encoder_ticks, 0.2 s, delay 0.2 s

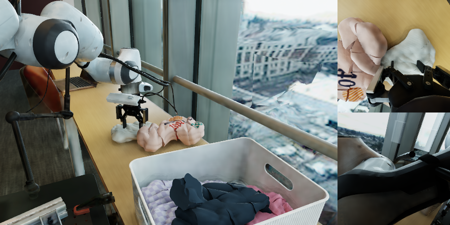R joints 43 66 6 -60 -7 123 1, 524 551 34, -3 -3 -100, -74 67 0, 76. Camera 295 -420 527, 35 85 -39, 92 -38 0
2536,2795,2114,1369,1967,3446,2064,76

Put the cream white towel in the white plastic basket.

2539,2840,2112,1415,1962,3465,2056,35
